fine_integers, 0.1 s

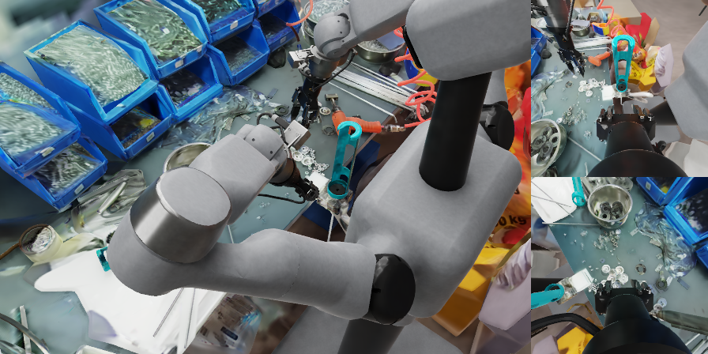R 443 -244 89, 13 24 -96, 84 -53 -2, 56. L 258 -29 164, -8 -52 -85, -99 15 0, 54. Camera -71 542 1016, 39 -49 -78, -78 -62 0
44253,-24398,8873,-26023,-14282,-3498,5579,25803,-2925,16372,17372,-20315,5003,5363

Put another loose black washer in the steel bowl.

42155,-30555,8061,-27089,-13239,-3195,5657,25811,-2901,16359,17364,-20329,5004,5412
